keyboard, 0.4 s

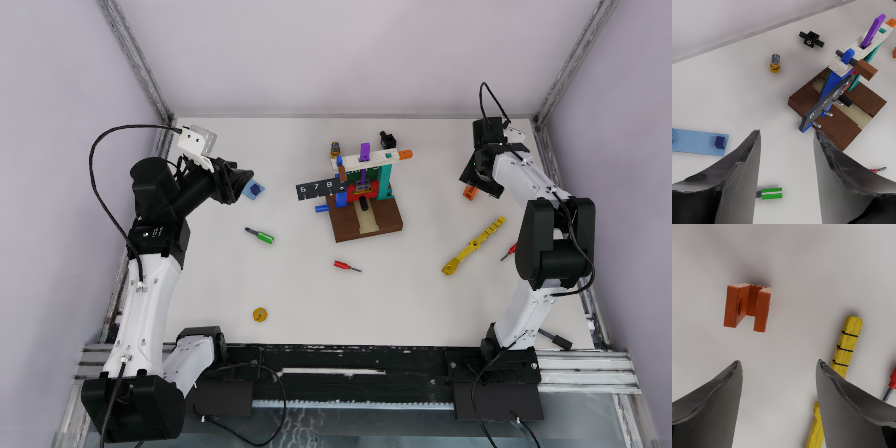R 363 883 607, 35 82 45, 82 -5 -57, 52. L -198 671 507, 56 14 82, 83 -11 -55, 35. Camera 990, -1 87 49, 100 1 0

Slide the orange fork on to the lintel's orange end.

R> a10 f5 w7 i2 e3 l1 L> x1
